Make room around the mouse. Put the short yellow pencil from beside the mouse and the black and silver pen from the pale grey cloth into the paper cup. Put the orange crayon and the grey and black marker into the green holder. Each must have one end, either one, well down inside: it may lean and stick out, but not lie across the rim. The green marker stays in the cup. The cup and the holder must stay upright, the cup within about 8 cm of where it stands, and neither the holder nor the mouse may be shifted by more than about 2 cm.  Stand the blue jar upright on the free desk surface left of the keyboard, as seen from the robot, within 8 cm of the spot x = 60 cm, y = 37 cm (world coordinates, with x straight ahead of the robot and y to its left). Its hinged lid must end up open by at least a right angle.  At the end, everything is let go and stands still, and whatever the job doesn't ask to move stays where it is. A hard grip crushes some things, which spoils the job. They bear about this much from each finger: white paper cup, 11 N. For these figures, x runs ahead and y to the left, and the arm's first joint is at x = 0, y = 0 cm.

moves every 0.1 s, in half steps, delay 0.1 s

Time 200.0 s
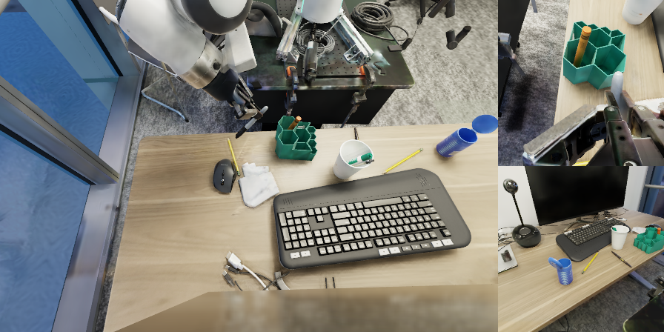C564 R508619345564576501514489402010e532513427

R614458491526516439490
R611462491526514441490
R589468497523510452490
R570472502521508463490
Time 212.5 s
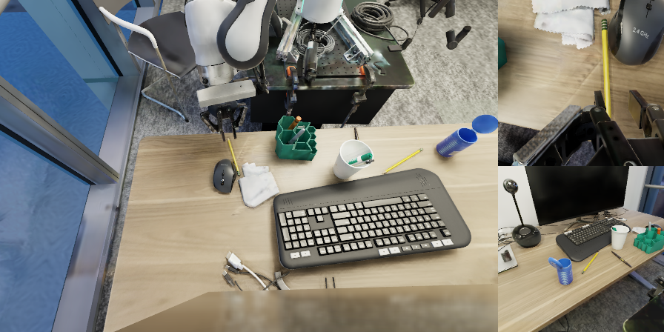C564 R484649346512591459404500472031e542510424

hold
R502500504
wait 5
R501516498
R500532497
R498548496
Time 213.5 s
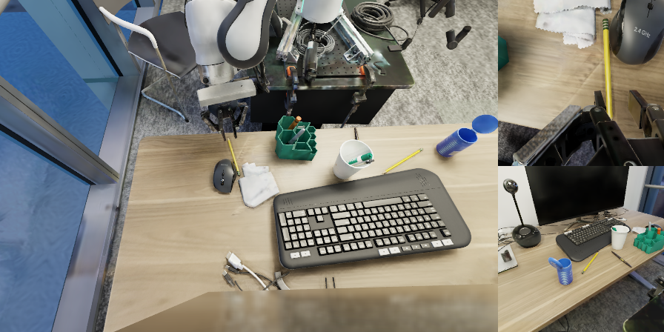C564 R485649346512591459404500472031e541510424

R494560495502498501500
R489562494
R486560489
R484550485
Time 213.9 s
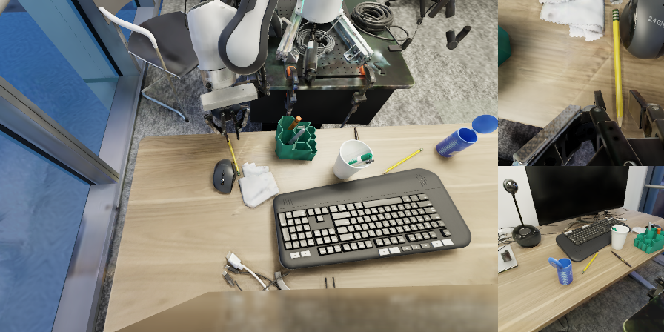C564 R486654348514591460404502471031e540512423

R482544484
R482536484
R482532484
R484530485
